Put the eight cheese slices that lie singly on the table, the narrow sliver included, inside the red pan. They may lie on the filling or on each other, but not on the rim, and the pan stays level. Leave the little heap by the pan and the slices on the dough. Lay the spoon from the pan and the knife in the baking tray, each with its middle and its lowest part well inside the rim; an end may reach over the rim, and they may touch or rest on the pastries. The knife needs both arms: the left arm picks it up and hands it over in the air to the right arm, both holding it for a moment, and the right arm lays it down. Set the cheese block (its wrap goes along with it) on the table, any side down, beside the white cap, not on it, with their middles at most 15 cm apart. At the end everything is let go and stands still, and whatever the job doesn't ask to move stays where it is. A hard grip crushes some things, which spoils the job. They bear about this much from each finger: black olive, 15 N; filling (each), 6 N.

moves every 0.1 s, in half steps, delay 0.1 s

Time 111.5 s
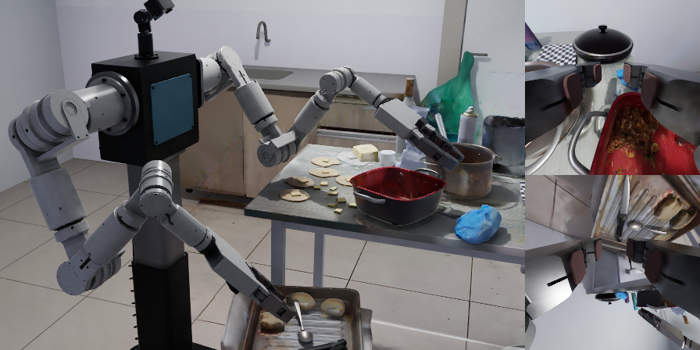C521 R512705555562574526469493595056e389679551 L647648666572550452444500417049e521657739 E520557

L500502500500500500505
hold
hold
B495497500
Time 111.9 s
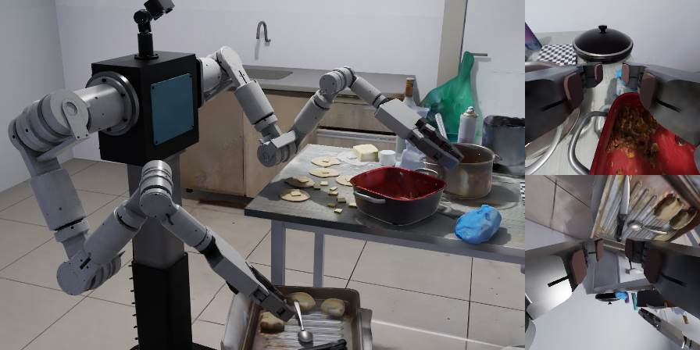C521 R512705555562574526469493595055e389679551 L647648666572550452444500417046e521657739 E520557

L500500500500500500508 B491495501
B487493501
B484491501
L500502500500500500509 B483491501
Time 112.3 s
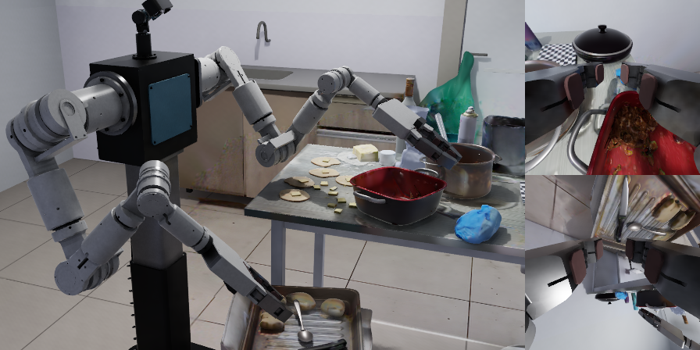C521 R510705555562574526469493595057e387679551 L645648666572550452444500417048e519657739 E520557

B483491501
B482491501
R500502500500500500505 L500500500500500500507 B482490501
B482490501
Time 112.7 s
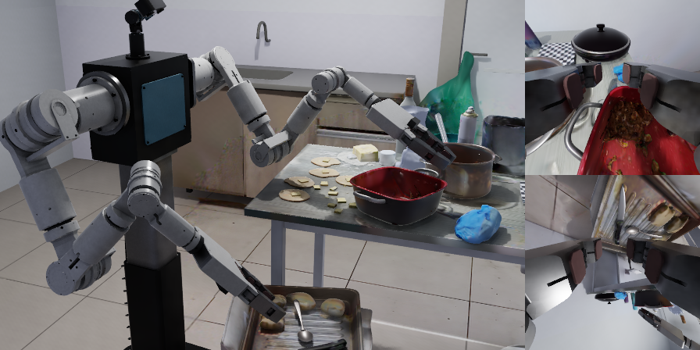C521 R505705555562574526469493595058e382679551 L640648666572550452444500417052e514657739 E520557

B483490501
R500500500500500500506 L500500500500500500505 B483490501
L500500500500500500505 B483491501
B483491501
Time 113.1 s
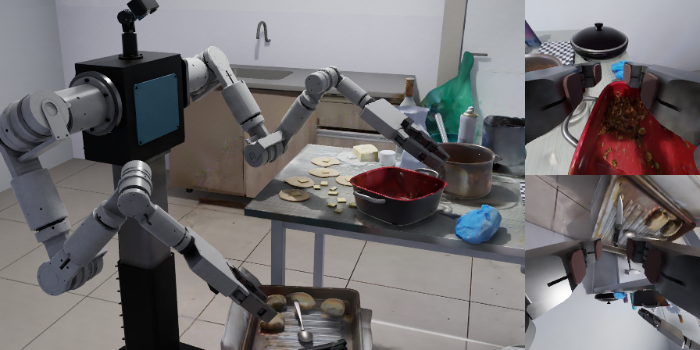C521 R500705555562574526469493595055e377679551 L635648666572550452444500417051e509657738 E520557

R500502500500500500505 B483491501
L500502500500500500509 B483491501
B483490501
B482490501
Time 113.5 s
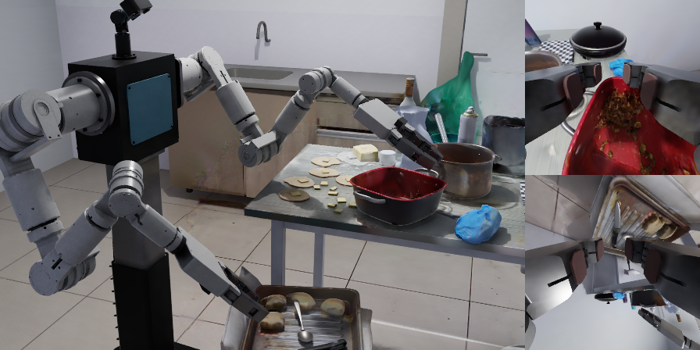C521 R495705555562574526468493595055e373679551 L630648666572550452444500417048e504657738 E520557

L500500500500500500506 B482490501
B482490501
B482491502
B483491502
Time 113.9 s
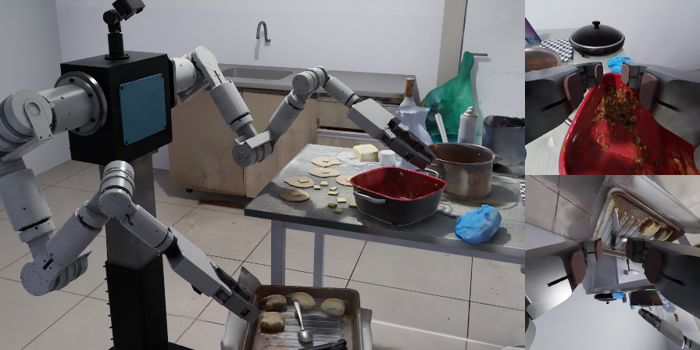C521 R490705555562574526468493595057e368679550 L625648666572550452445500417046e499657738 E520557

L500500500500500500507 B483491501
B483490501
B483490501
L500502500500500500509 B483490501
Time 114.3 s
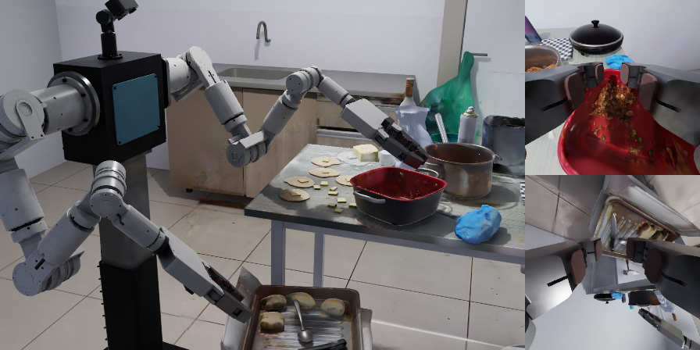C521 R486705555562574526468493594056e363679550 L620648666572550452445500417048e494657739 E520557

B483490501
B483491502
L500500500500500500508 B482491502
B482491501
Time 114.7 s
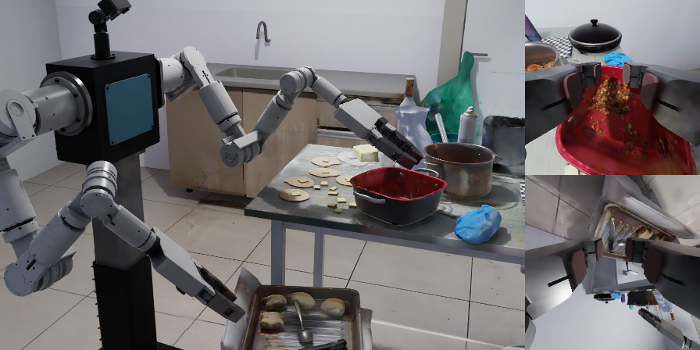C521 R481705555562574527468493594054e358679550 L615648667572550452445500417052e489657738 E520557

R500500500500500500505 B482490501
L500502500500500500506 B483490502
B483490502
R500500500500500500506 B483490501
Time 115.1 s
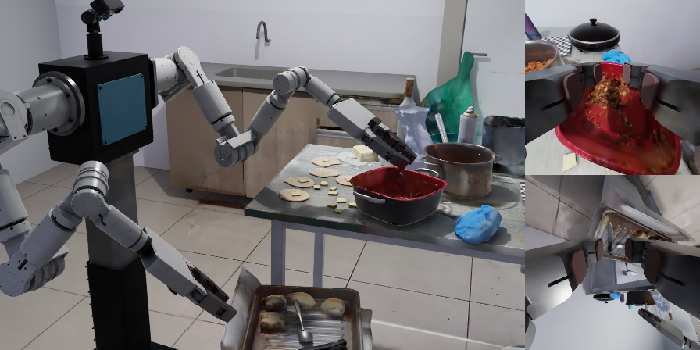C521 R476705555562574527468493594056e353679550 L610648667572550452445500416050e483657739 E520557

B483491501
L500500500500500500507 B482491501
R500502500500500500506 B482491501
B482490501
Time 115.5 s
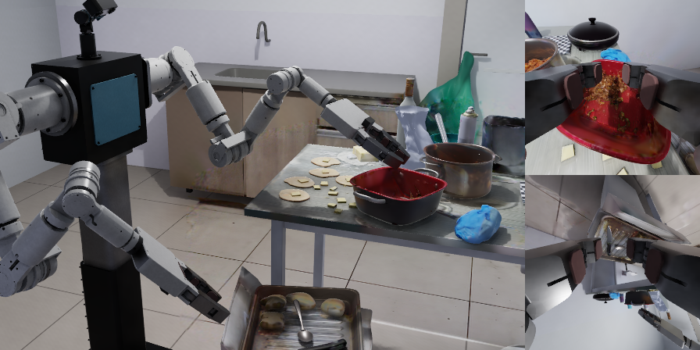C521 R471705555561574527468493594058e349679549 L605648667572550452445500416047e478657739 E520557

L500502500500500500509 B483490502
R500500500500500500505 B483490502
B483490501
L500500500500500500505 B483491501
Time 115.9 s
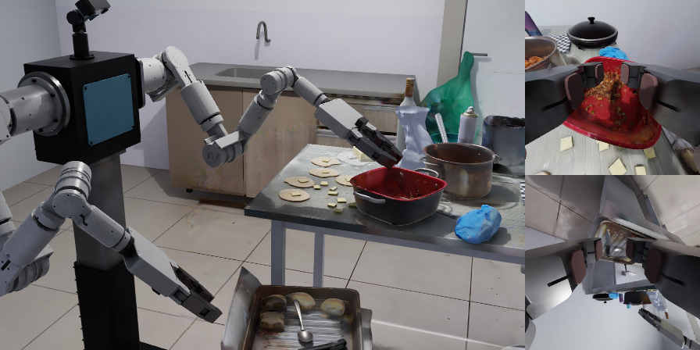C521 R466705555561574527467493594055e344679549 L600648668573550453445500416048e473657739 E520557

R500500500500500500505 B483491501
B483491501
B483491502
L500500500500500500508 B482490502
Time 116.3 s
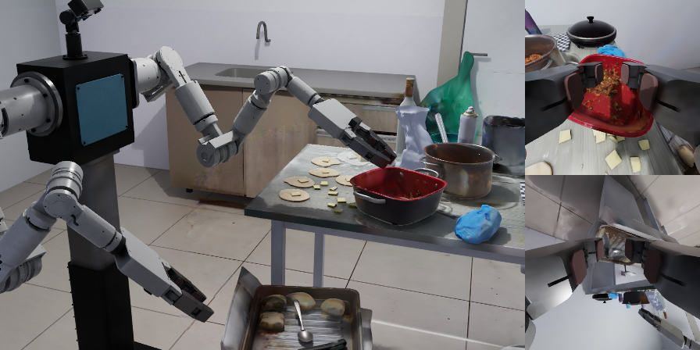C521 R462705555561574527467493594055e339679549 L595648668573550453446500416049e468657739 E520557

B482490501
B482490501
L500502500500500500508 B482490501
B483490502
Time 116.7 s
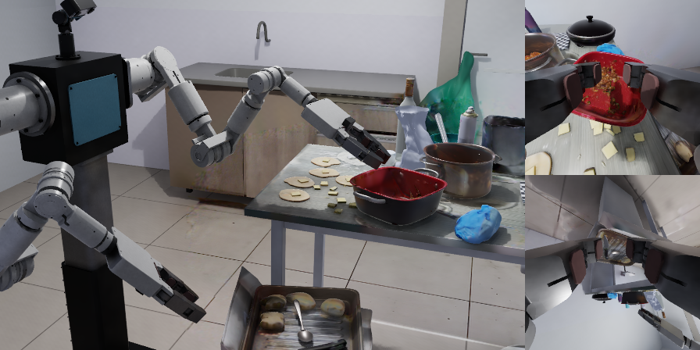C521 R457705555561574527467493594058e334679549 L590648668573550453446500416053e463657739 E520557

B483491501
L500500500500500500507 B483491501
B483491502
B483491502
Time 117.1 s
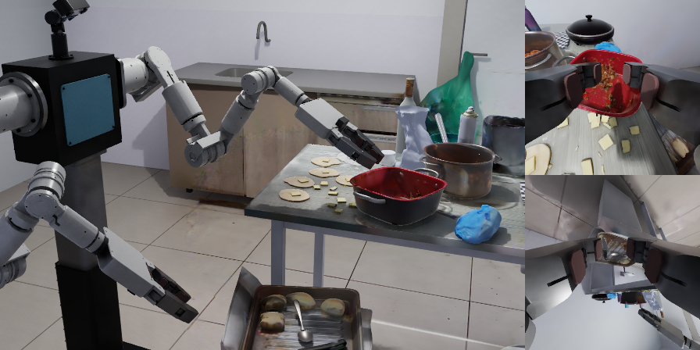C521 R452705555561574527467493594056e330679548 L585648668573550453446500416050e458657739 E520557

B483490501
R500502500500500500505 L500500500500500500508 B483490501
B482490501
B482490501
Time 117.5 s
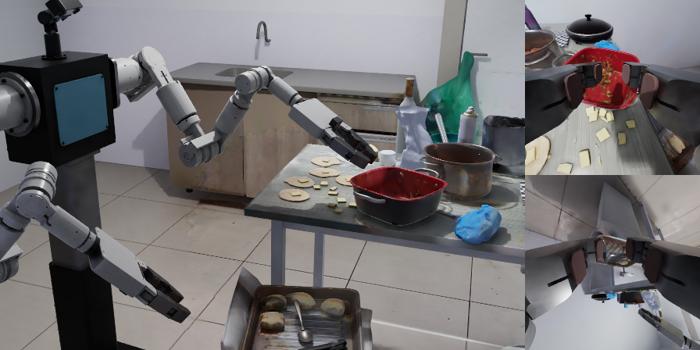C521 R447705555561574527467493594054e325679548 L580648668573550453446500416047e453657739 E520557

R500500502500500500506 L500502500500500500508 B482491501
B483491502
B483491502
R500500500500500500505 B483490502
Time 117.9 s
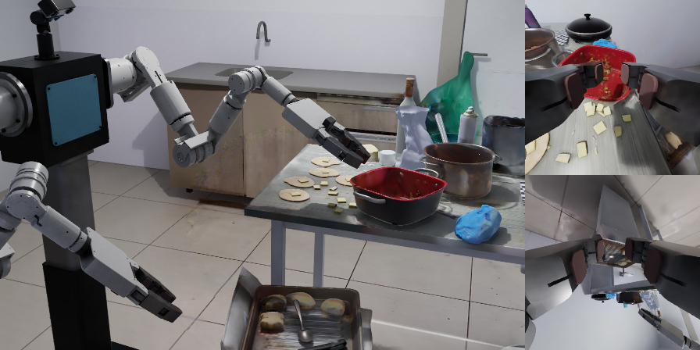C521 R442704555561574528466493594056e320679548 L575648669573550453446500416047e447657739 E520557

L500500500500500500505 B483490501
B482490501
B482490501
L500502500500500500509 B482491501
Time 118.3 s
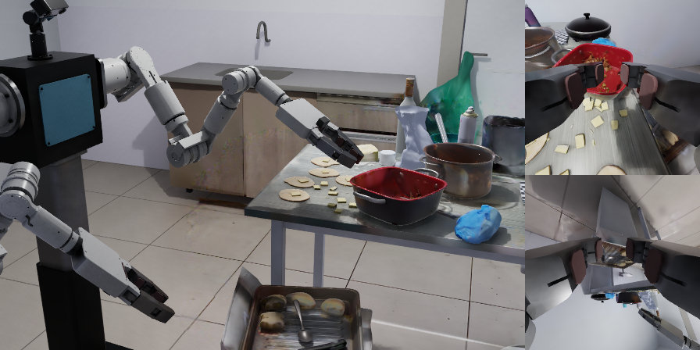C521 R438705555561574528466493594057e315679548 L570648669573550453446500416048e442657738 E520557

B483491501
B483491501
L500500500500500500506 B483491502
B483490502
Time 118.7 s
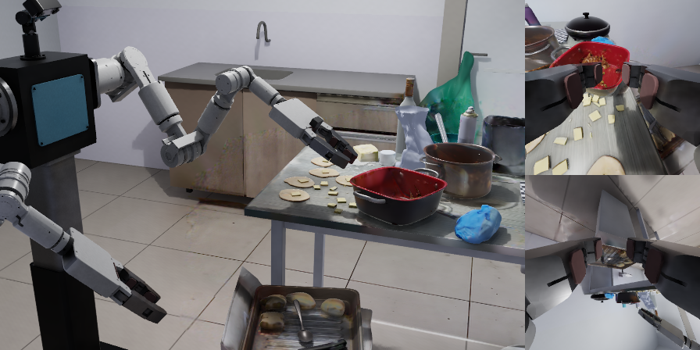C521 R433705555561574528466493594056e311679547 L565648669573550454447500415051e437657738 E520557

B483490502
R500502500500500500506 B483490501
L500502500500500500507 B482490501
B487493501
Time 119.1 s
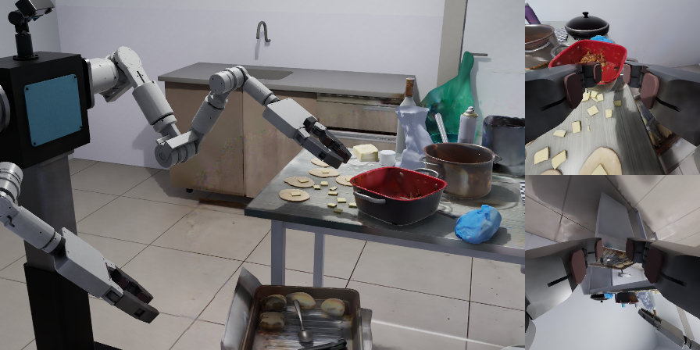C521 R428705555561574528466493594055e306679547 L560648669573550454447500415052e432657738 E520557

R502500500500500500505 B491495501
L500500500500500500509 B495497500
hold
R500502500500500500506
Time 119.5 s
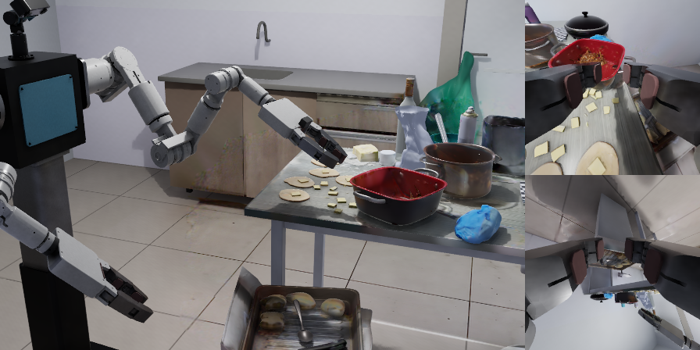C521 R425705555561574528466493594055e303679547 L557648669573550454447500415048e429657738 E520557

L500502500500500500506
hold
R500500500500500500505
hold
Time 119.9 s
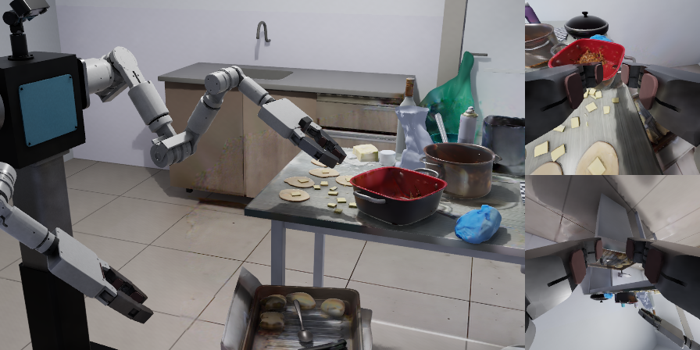C521 R425705555561574528466493594058e303679547 L557648669573550454447500415046e429657738 E520557

L500500500500500500507
hold
hold
L500500500500500500509
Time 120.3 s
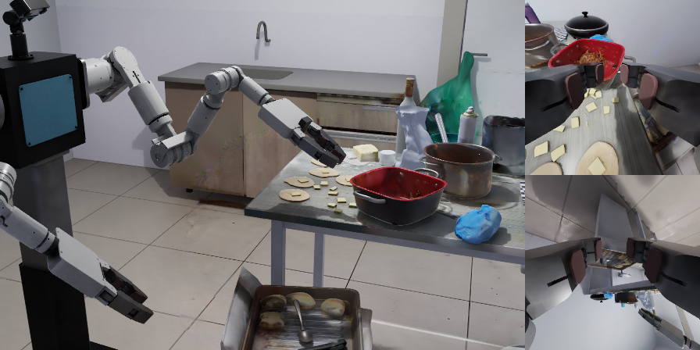C521 R425705555561574528466493594056e303679547 L557648669573550454447500415048e429657738 E520557

hold
R500500500500498500505
L500502500500500500507
hold
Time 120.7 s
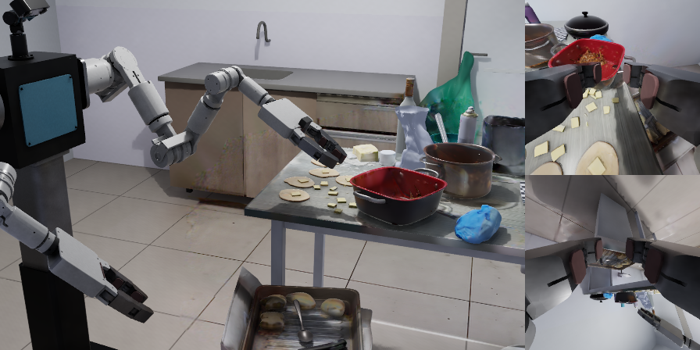C521 R425704555561574528465493593054e303679547 L557648669573550454447500415053e429657738 E520557

R500502500500500500506
L500500500500500500505
L500500500500500500506
R500500500500500500506
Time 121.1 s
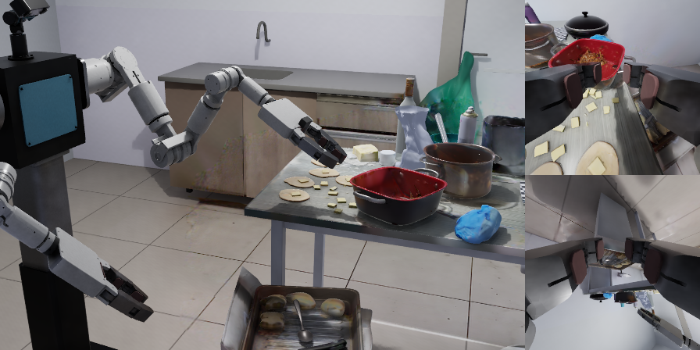C521 R426704555561574529465493593055e303679547 L557648669573550454447500415050e429657738 E520557

hold
L500502500500500500508
R500500500500500500505
hold
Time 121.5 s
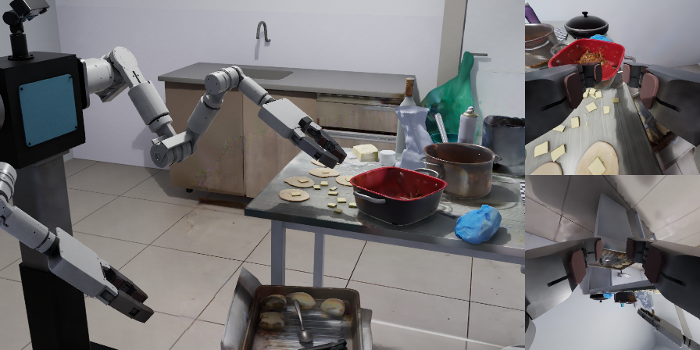C521 R426704555561574529465493593058e303679547 L557648669573550454447500415048e429657738 E520557

L500500500500500500507
hold
hold
L500502500500500500506
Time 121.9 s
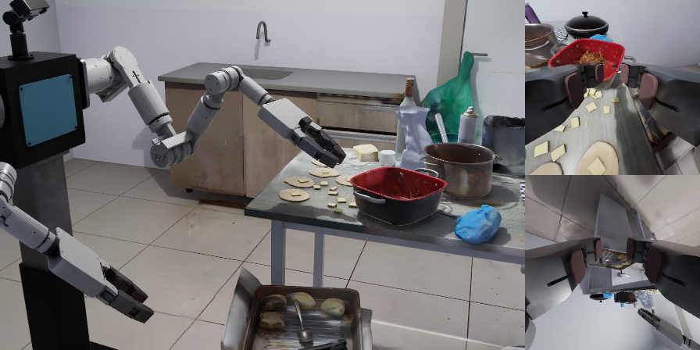C521 R426704555561574529465493593057e303679547 L557648669573550454447500415046e429657738 E520557

L500502500500500500505
hold
hold
L500500500500500500507
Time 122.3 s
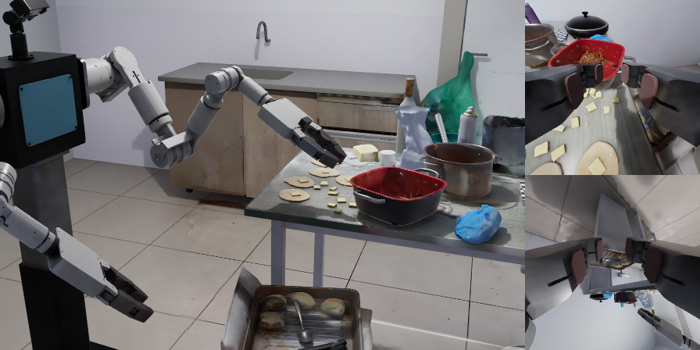C521 R425704555561574529465493593055e303679547 L557648669573550454447500415050e429657738 E520557

hold
hold
L500502500500500500508
R500502500500500500505
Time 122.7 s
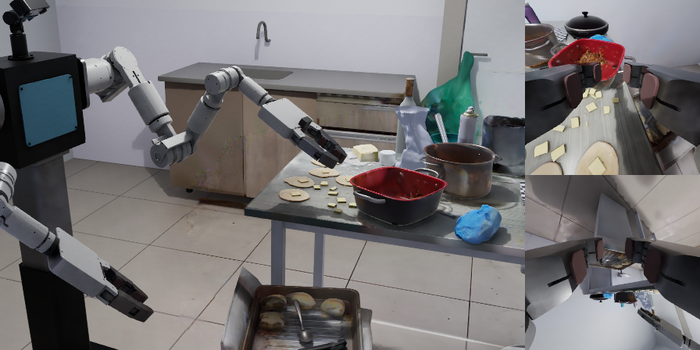C521 R425704555561574529465493593056e303679547 L557648669573550454447500415053e429657738 E520557

hold
L500500500500500500507
R500500500500500500506
hold
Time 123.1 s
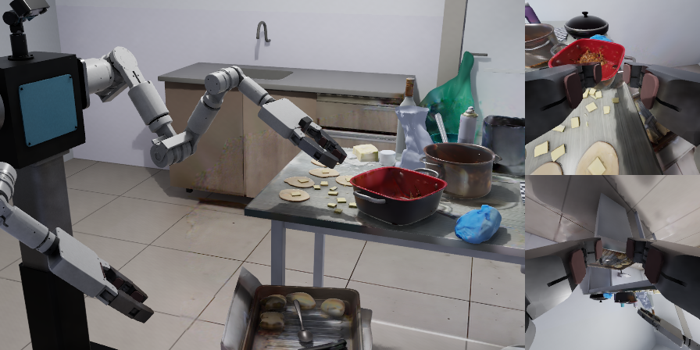C521 R425704555561574529465493593058e303679547 L557648669573550454447500415049e429657738 E520557

L500502500500500500505
R500500500500500498505 L500500500500500500507
hold
hold
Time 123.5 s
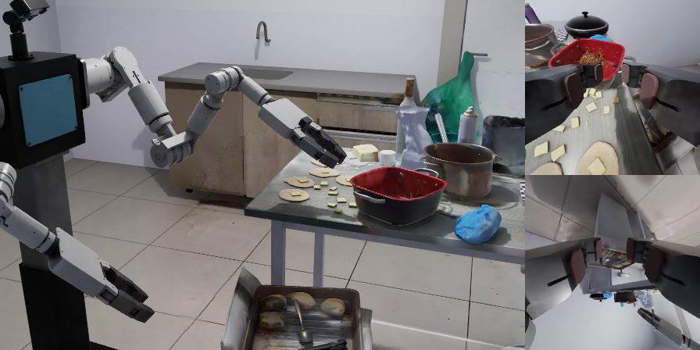C521 R426704555561574529465493593059e303679547 L557648669573550454447500415048e429657738 E520557

L500502500500500500508
hold
hold
L500500500500500500508
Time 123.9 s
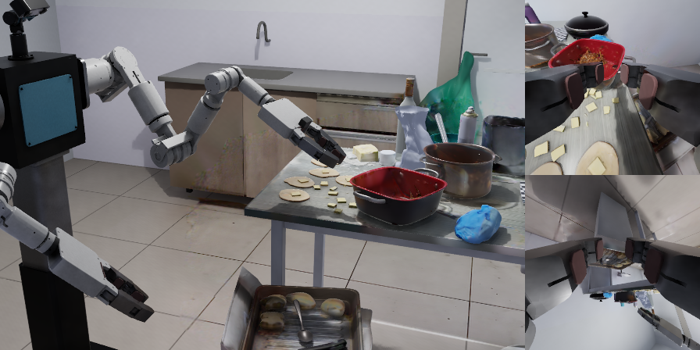C521 R426704555561574529465493593055e303679547 L557648669573550454447500415048e429657738 E520557

hold
hold
L500502500500500500506
hold
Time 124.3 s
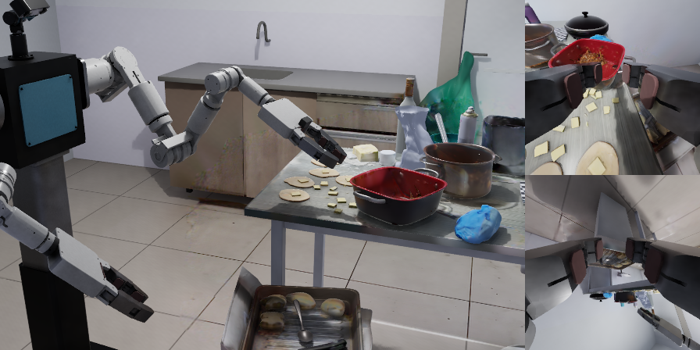C521 R426704555561574529465493593057e303679547 L557648669573550454447500415052e429657738 E520557

hold
hold
R500502500500500500505 L500500500500500500507
hold
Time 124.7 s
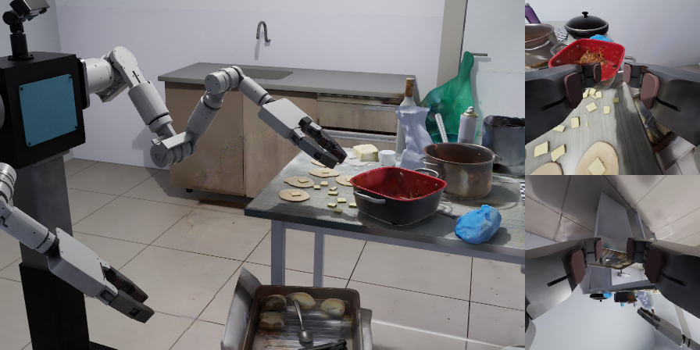C521 R426704555561574529465493593058e303679547 L557648669573550454447500415052e429657738 E520557

hold
R500500500500500500505 L500500500500500500508
hold
hold
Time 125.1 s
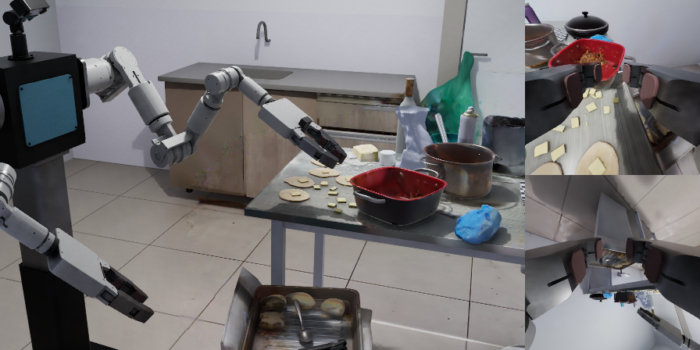C521 R426704555561574529465493593054e303679547 L557648669573550454447500415048e429657738 E520557

R500500500500500500506 L500500500500500500507
hold
hold
R500500500500500500505
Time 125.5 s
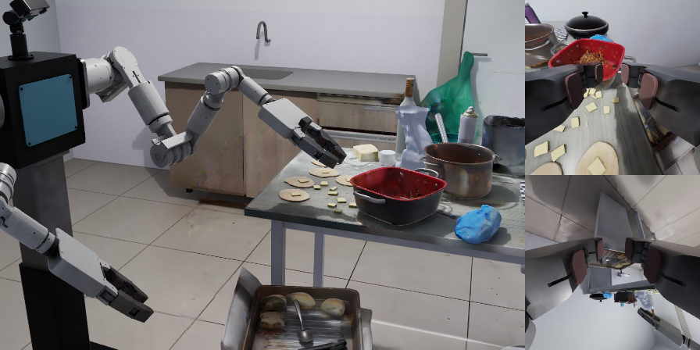C521 R426704555561574529465493593055e303679547 L557648669573550454447500415047e429657738 E520557

L500502500500500500506
hold
hold
L500500500500500500509
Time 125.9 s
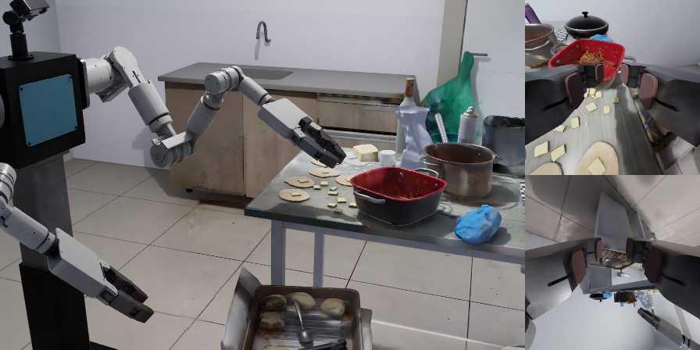C521 R426704555561574529465493593058e303679547 L557648669573550454447500415049e429657738 E520557

hold
hold
L500502500500500500507
hold
